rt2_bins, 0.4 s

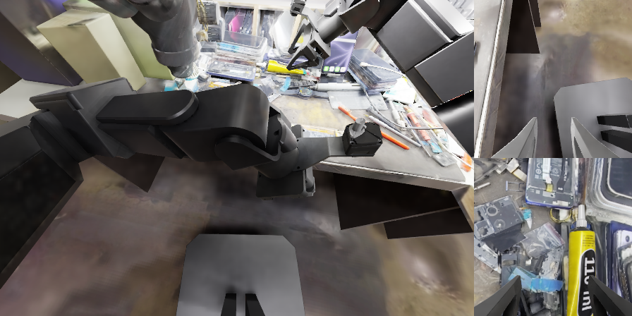R 691 -123 83, 28 54 -80, 96 -16 23, 58. L 319 -91 71, -9 -67 -74, -99 15 -1, 29. Base. Camera 219 25 324, 51 0 -86, 2 -100 0

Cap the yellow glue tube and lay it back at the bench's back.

0 123 129 129 128 127 129 107 128 128 128 128 128 128 180 128 128 128
